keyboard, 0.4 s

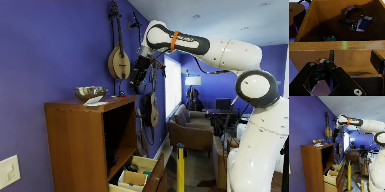R -58 42 807, -40 90 18, -40 0 -92, 63. Camera 715, -1 12 99, 100 4 0

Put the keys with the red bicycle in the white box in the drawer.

> a18 w43 i1 j2 x5
